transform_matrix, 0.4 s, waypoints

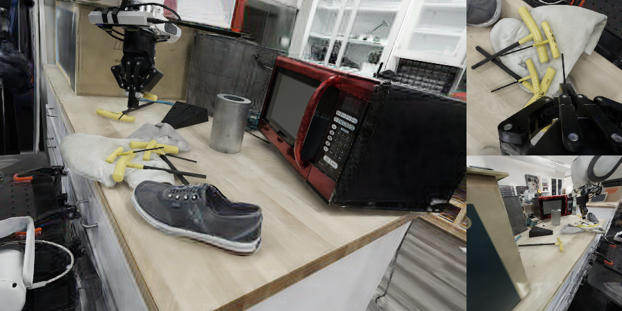R 357 -10 125, -17 -30 -94, -58 80 -15, 4. Camera 133 -659 304, 61 70 -38, 79 -59 19
matrix: -0.796 -0.582 -0.168 0.357 -0.522 0.800 -0.297 -0.010 0.307 -0.149 -0.940 0.125; gripper: 0.004

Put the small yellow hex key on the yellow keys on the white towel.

matrix: -0.588 -0.733 -0.342 0.319 -0.581 0.677 -0.451 -0.055 0.562 -0.066 -0.824 0.110; gripper: 0.000
